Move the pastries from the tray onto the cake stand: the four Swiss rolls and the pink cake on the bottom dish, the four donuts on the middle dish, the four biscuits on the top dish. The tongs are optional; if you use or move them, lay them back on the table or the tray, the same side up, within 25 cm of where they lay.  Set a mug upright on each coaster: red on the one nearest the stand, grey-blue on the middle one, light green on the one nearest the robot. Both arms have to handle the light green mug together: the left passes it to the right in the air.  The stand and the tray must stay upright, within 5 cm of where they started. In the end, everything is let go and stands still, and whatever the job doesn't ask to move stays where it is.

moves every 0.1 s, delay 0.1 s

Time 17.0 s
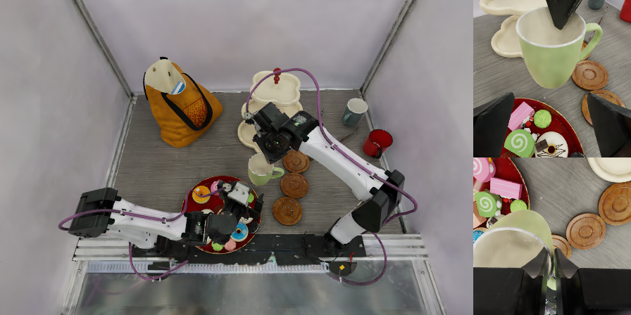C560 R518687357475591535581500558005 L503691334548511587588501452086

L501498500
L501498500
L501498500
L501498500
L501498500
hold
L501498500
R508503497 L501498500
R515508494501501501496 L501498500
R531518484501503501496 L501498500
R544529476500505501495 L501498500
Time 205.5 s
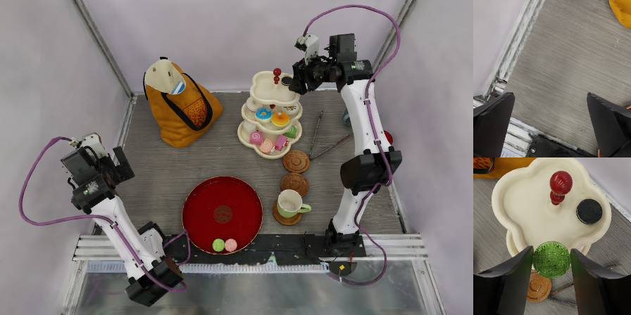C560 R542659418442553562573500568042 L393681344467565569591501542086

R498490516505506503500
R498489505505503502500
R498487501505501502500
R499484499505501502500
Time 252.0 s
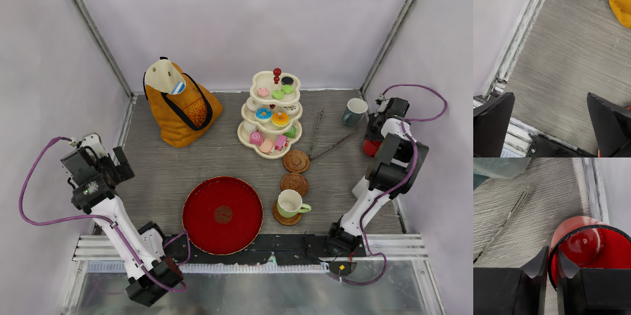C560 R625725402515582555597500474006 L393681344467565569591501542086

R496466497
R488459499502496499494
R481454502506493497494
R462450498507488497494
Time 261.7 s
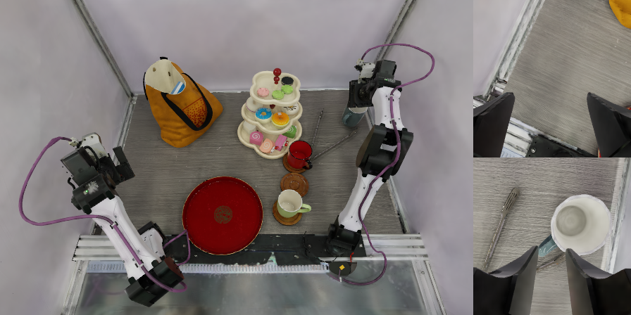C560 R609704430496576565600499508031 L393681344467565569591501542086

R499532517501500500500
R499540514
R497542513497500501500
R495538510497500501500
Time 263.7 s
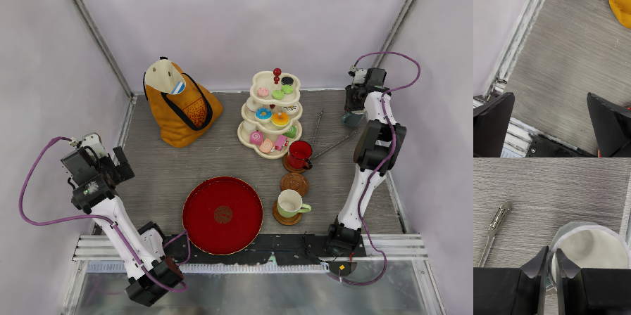C560 R609718437495576565600499508007 L393681344467565569591501542086

R500504498
R500503498
R500504498
R500504498
R500504498
R500503498
R500503498
R500503498
R500504498
R500503498
R500497499
R500492500
R500492500
R500492500
R500492500
R500492500
R500492499
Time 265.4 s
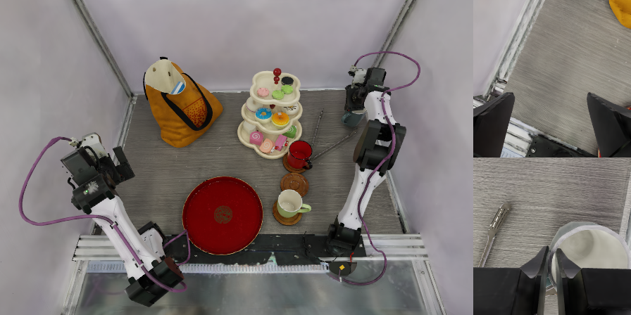C560 R609718437495577564600500508007 L393681344467565569591501542086

R500492499
R500492500
R501492502
R501492503
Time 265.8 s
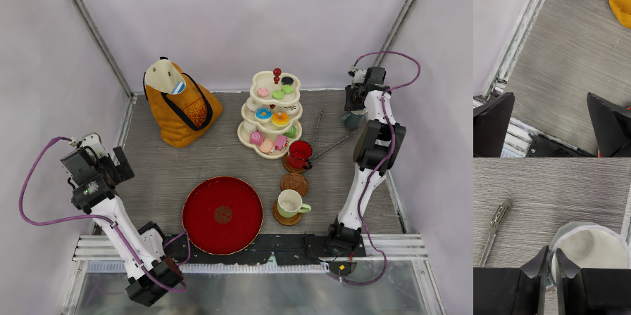C560 R609718436495578563600500508007 L393681344467565569591501542086

R501492503
R501492504
R502492504503500499494
R502493504
R501493504
R501493504
R501493504
R501493504
R501493504
R501493504
R501493504
R501493504
R501494504
R501494503
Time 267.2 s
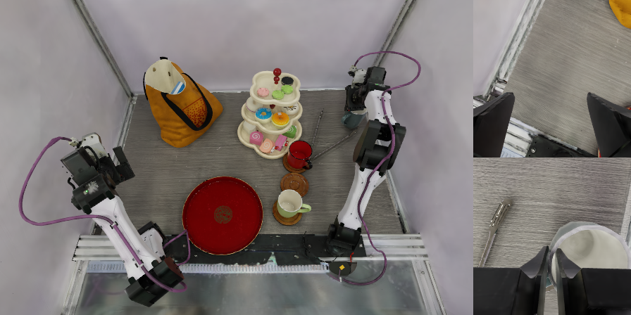C560 R609718436495578562600500508007 L393681344467565569591501542086

R501495503
R500496502
R500497501
R500498501
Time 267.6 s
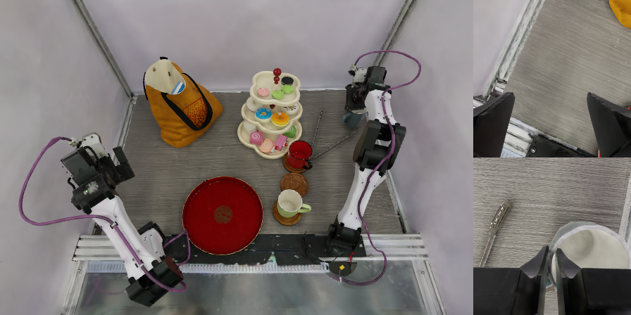C560 R609717437495577564600500508007 L393681344467565569591501542086

hold
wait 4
R499500504498500501494
R498501508496500501494
R498498516497501501494
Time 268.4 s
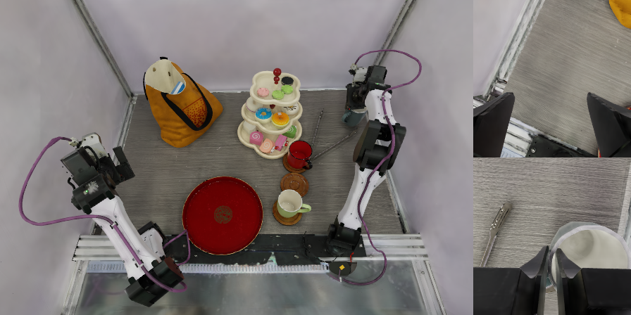C560 R609712438496575565600499507007 L393681344467565569591501542086

R497508519495501501494
R491518508492503502494
R487521497491504503494
R475511478490507503494
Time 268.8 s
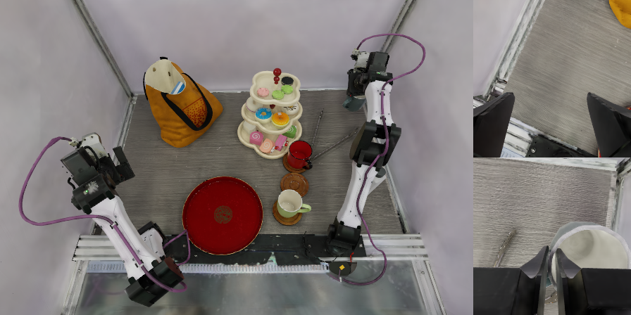C560 R608705446497572570600497506007 L393681344467565569591501542086

R466496467492509503494
R458481450494510502494
R456460443498511501494
R458450438502512500494
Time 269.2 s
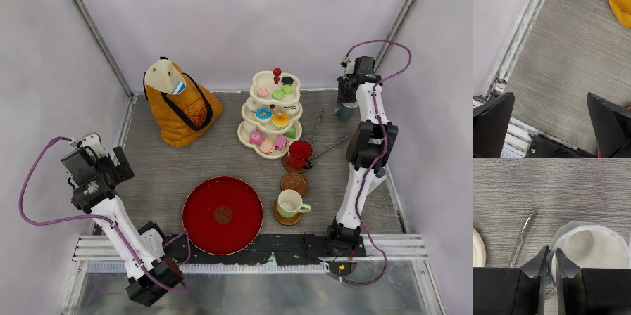C560 R594706434498579562600501501007 L393681344467565569591501542086

R463454436503514499494
R466473430500515499494
R468491427496516499494
R469502425494516499494
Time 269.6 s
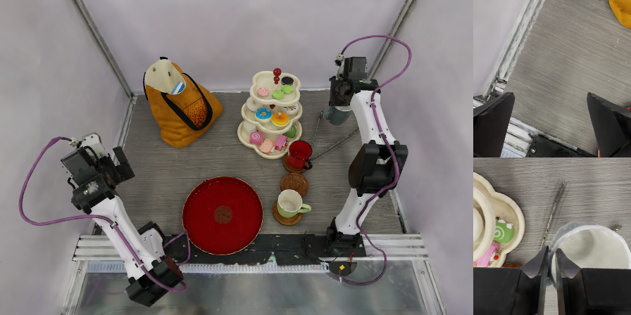C560 R579687414504573568600502493007 L393681344467565569591501542086

R470506423493517499494
R471508420492518499494
R473508419492519498494
R472513422493519498494
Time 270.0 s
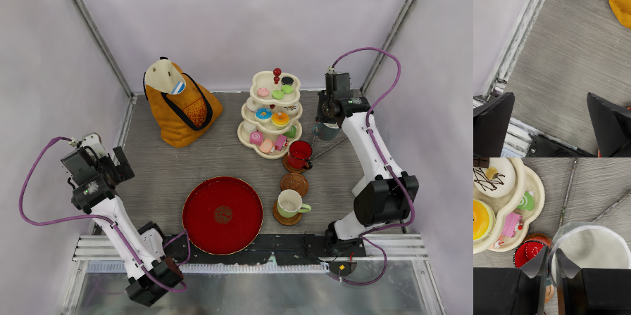C560 R563681392507573568599505484007 L393681344467565569591501542086

R471520425493518497494
R467534434494515497494
R464545443494512496494
R468560461495507494494
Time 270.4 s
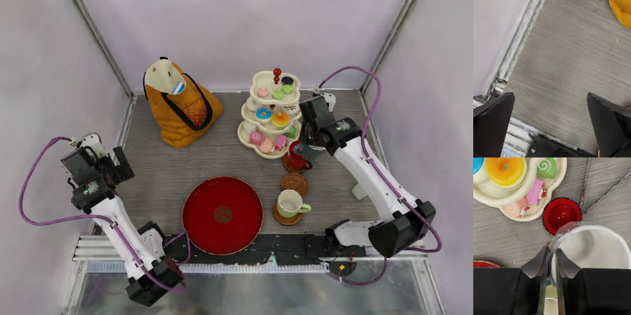C560 R545682371506572569598511481007 L393681344467565569591501542086

R473569476495503493494
R489568491497502491494
R498560502499501491494
R506552507500503491494
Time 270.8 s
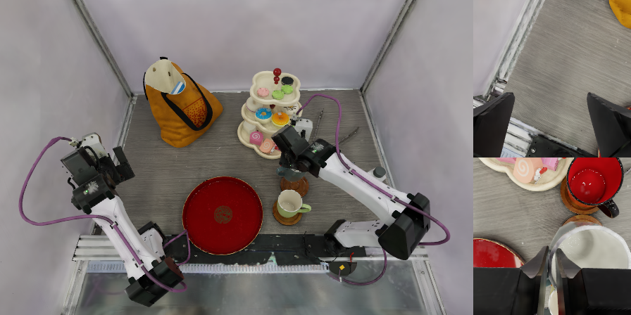C560 R535698363502575566598511485007 L393681344467565569591501542086

R510550507499503490494
R513547504498503489494
R515545501497503489494
R517542499496503488494
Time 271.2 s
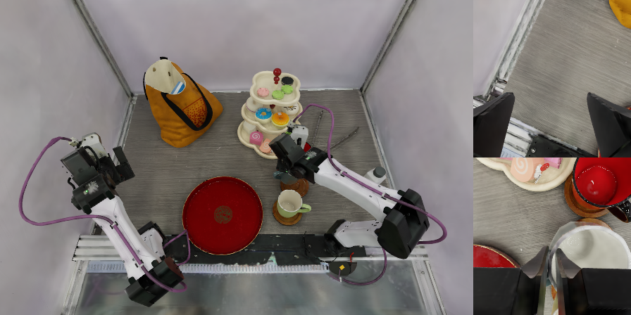C560 R534707364501574567598512485007 L393681344467565569591501542086

R518539497495503487494
R519534497495503487494
R519530497495503487494
R519526496495503487494
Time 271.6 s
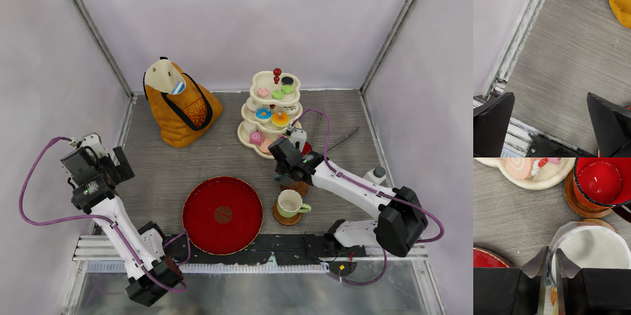C560 R534710365501574567598512485007 L393681344467565569591501542086

R519525496495503487494
R520525496495503487526
R520525496495503487526
R519523495495503488522
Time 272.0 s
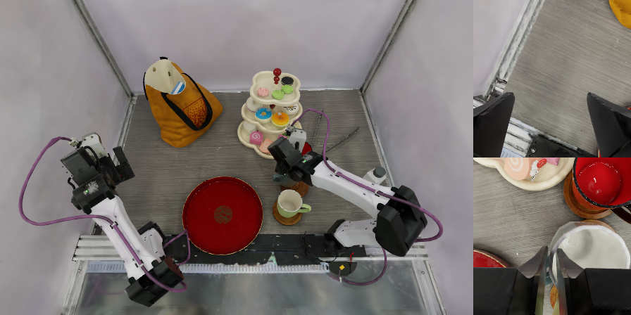C560 R534711366504573568598510483030 L393681344467565569591501542086

R515521491494501490500
R511515491494500493500
R507508492496500496500
R505505494497500497500
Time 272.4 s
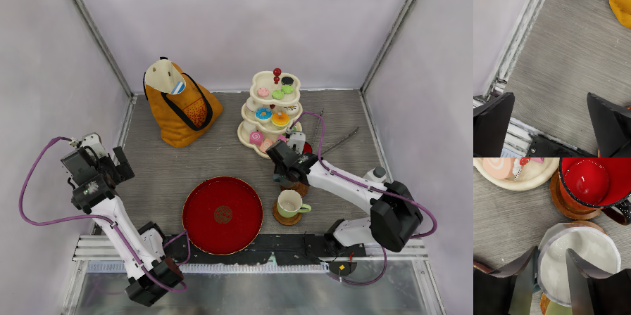C560 R537715365510574566598503482032 L393681344467565569591501542086

R504505494497499498500
R504504495497500498500
R504504496
R501502497
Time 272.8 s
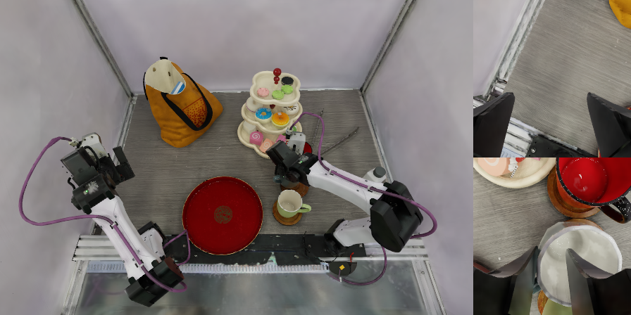C560 R538716364511575565598501482032 L393681344467565569591501542086

hold
hold
hold
hold
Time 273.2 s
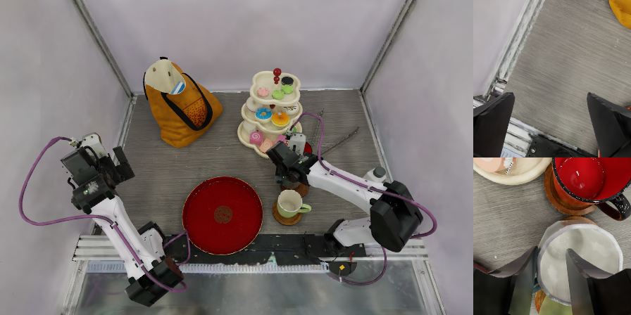C560 R539717363512576564598499482032 L393681344467565569591501542086

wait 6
R493499501
R489498502
R490498503
R491494504
R493491504502501503468
R494491504503501503468
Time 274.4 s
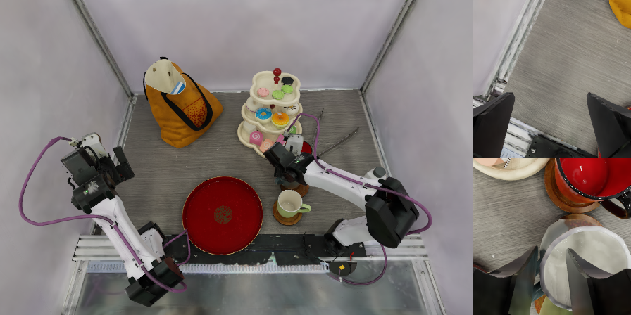C560 R537718363513577563598498482020 L393681344467565569591501542086

R494491504503500502481
R493490506504500503492
R492489507505500503492
R493489508504500503492
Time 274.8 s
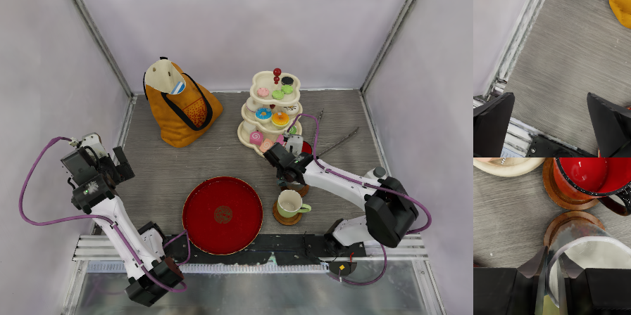C560 R538719362514578561598497482009 L393681344467565569591501542086

R494489508504500503492
R495490508504501503492
R498494505503501502492
R500497503
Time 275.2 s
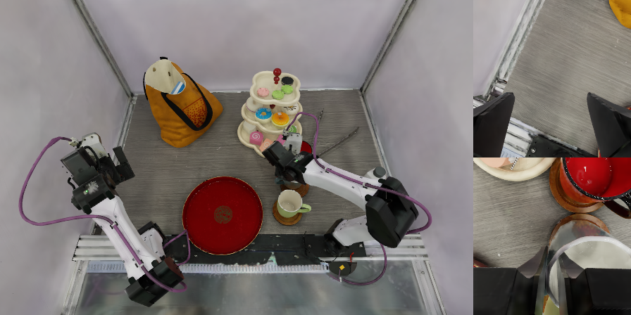C560 R536717363512577563598499482009 L393681344467565569591501542086

R501498502
R501498502
R501498501
R501498501
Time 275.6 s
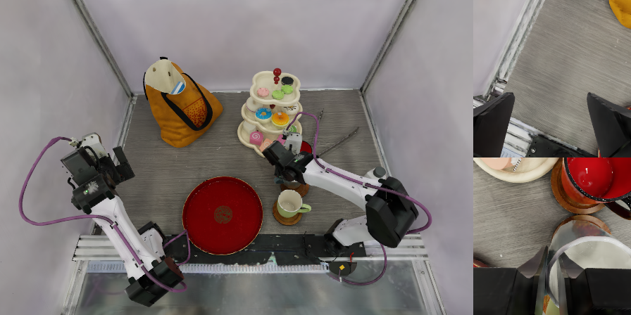C560 R536717364512576563598500482009 L393681344467565569591501542086

R501498501
R501498501
R501498501
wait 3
R503493498
R505487496499499499492
R511487493
R516492489499499499492
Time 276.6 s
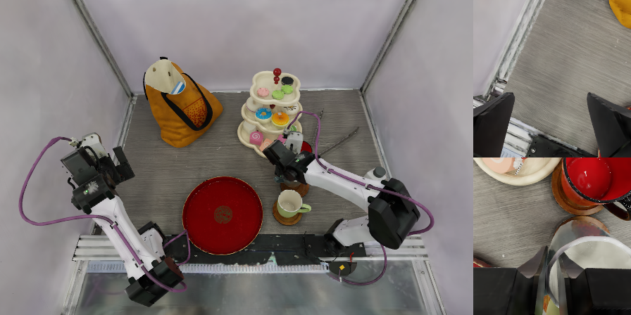C560 R536713364510575565598502482009 L393681344467565569591501542086

R519502487
R520511487497499497492
R518523487495499495492
R514530487494498494492
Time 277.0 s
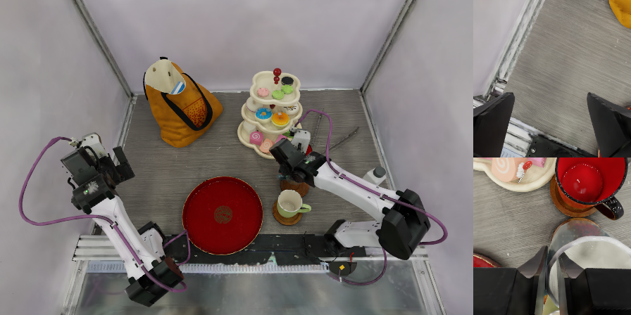C560 R539710362509573568598506481009 L393681344467565569591501542086

R509526491494498495492
R506519494496498496492
R503513497497498497492
R503513496497498497492
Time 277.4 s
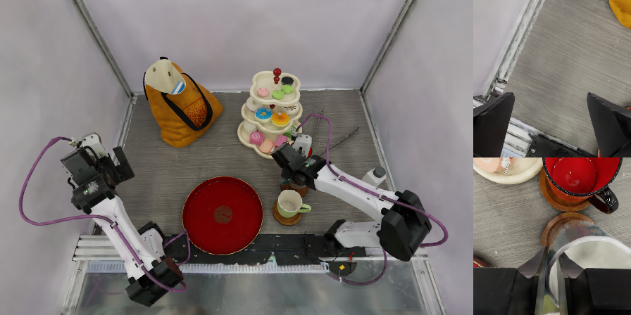C560 R541713361511574566598504480009 L393681344467565569591501542086

R504514496496498497533
R505514495496498497533
R504513495496498497529
R505514493495498497500
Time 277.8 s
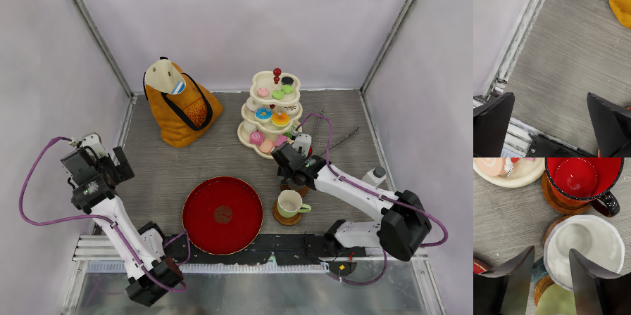C560 R541713362511573567598503481041 L393681344467565569591501542086

R503511493495499497500
R502508495496499499500
R500506496497499499500
R500506496497499499500
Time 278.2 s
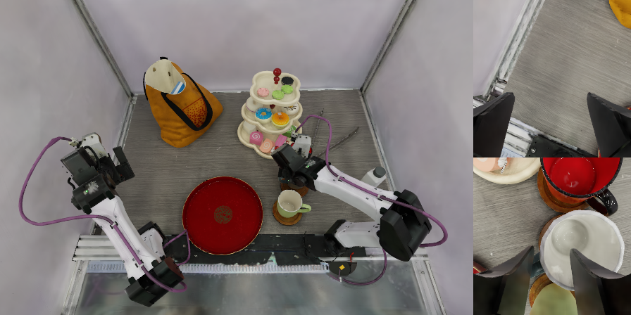C560 R542715361511574566598501482041 L393681344467565569591501542086

R500506495497499499500
R500505495497499500500
R500505495497499500500
R501504495
R501503496
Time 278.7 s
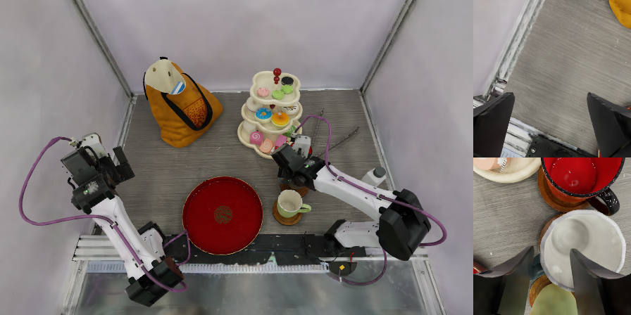C560 R541716361511575566598501482041 L393681344467565569591501542086

R501502497
R502501498
R502501499
hold
R503493497499501498500
R504486495498501497500
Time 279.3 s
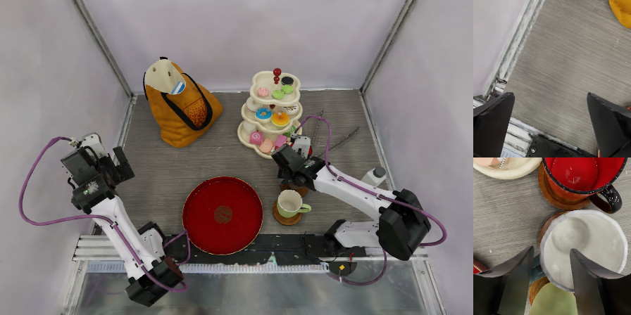C560 R541716360510576565598501483041 L393681344467565569591501542086

R503477496498501497500
R499467500
R496460504502500501500
R496457505504499501500
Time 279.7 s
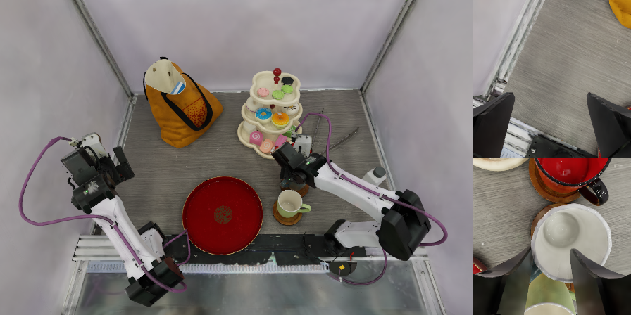C560 R543711358514579560598496483041 L393681344467565569591501542086

R504456502505496501512
R512457499507492500512
R530452493510486501523
R542446489513483502516
